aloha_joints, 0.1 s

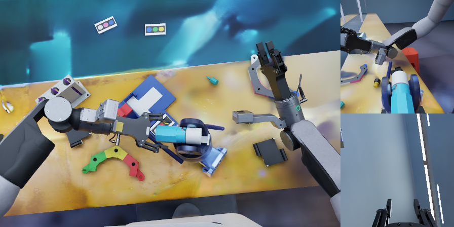R joints -14 42 -18 -93 -56 -3 -51, 453 -244 242, 83 31 47, -44 -17 88, 41. L joints -25 56 52 -102 -37 -2 -63, 279 31 161, -21 -91 -35, -98 21 2, 63. Camera 151 -13 854, 25 3 -97, -9 -99 -6
[-0.437, 0.974, 0.904, -1.784, -0.647, -0.037, -1.098, 0.89, -0.242, 0.737, -0.316, -1.618, -0.983, -0.047, -0.888, 0.58]

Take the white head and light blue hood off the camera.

[-0.439, 0.962, 0.911, -1.787, -0.640, -0.031, -1.091, 0.89, -0.242, 0.737, -0.316, -1.618, -0.983, -0.047, -0.888, 0.57]
